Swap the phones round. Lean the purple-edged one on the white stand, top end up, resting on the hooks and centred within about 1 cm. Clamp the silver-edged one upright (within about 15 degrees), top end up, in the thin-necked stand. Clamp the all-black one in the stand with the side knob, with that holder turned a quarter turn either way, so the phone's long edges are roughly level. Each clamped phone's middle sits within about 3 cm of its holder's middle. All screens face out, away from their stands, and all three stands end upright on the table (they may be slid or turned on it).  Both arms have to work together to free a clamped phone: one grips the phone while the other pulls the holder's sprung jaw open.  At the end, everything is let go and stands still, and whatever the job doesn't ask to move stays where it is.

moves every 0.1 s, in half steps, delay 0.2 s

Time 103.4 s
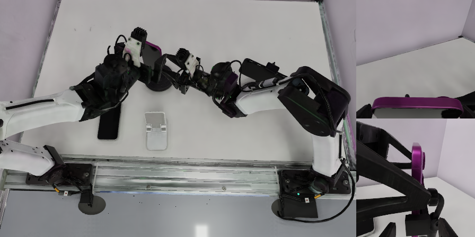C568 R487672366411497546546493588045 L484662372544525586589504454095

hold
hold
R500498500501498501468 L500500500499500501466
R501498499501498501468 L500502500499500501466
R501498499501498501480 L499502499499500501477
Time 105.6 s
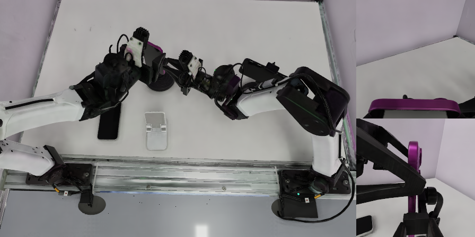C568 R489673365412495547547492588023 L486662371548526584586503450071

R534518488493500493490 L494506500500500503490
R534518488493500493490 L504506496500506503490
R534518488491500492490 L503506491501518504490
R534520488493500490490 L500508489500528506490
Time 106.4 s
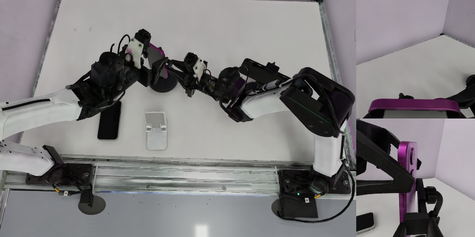C568 R492673364412494547547491588023 L488662368560527576578501438072

R511514494491500492490 L481506490506536508490
R504510496493500493490 L477506495506532508490
R496508499493500493490 L477504495507530507490
R487506504493500493490 L479504496506526506490
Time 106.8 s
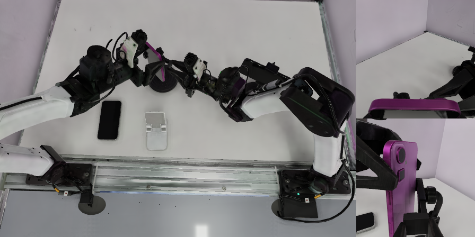C568 R492673363412494546547491588023 L487662365573528563565501424072

R483504509494500494490 L476502502506520506490
R480502509 L475498509506514506490
R480502509 L483498506506510506490
R485504507 L490496504504506504490
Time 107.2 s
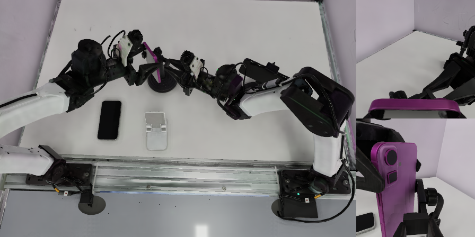C568 R489673365411497546546491588023 L485663365580528553554502416072

R487504507 L496496501504504504490
R487504507 L500494500504504504490
R486502506 L503494500
R485502507497502500490 L507492498
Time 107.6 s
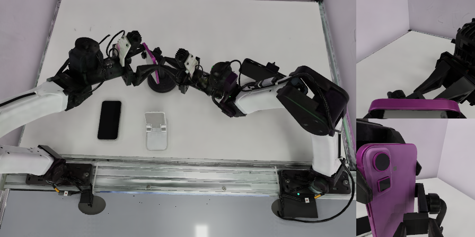C568 R486673366411497545545491589023 L485663364582528549550504414072

R487502504 L510490496
R490500504 L517486488504508499490
R493500504 L525480483504512496490
R493500504 L527478481504512496490
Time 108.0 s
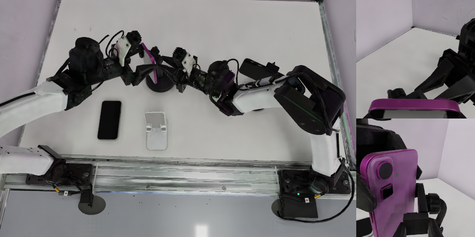C568 R484673367411496545545491589023 L483664365580531551553505415072

R494500503 L527476481504512496490
R494500503 L527476481506514494490
R497500503 L528474480506514494490
R497500503 L528472480506516494490
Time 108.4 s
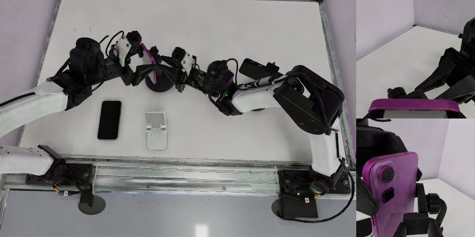C568 R484673367411496545545491589023 L483665365579532553554505416072

L528472480506516494490
L525470483507514493490
L524470484507514493490
L520474486507512493490
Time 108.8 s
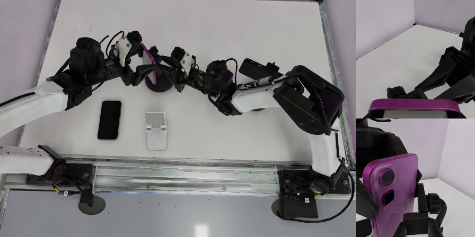C568 R483672367411497545545492589023 L483665365578533553554505416072

L514478491507510493490
L507482496506506494490
L504486499507504496490
L503490500
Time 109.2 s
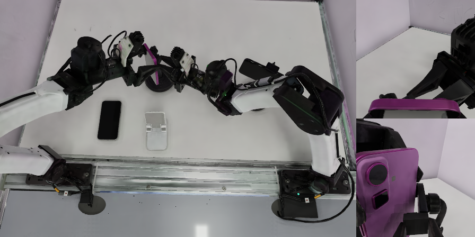C568 R483672367411497546546492588023 L485664364581531549551505414072

L501492501
hold
hold
hold
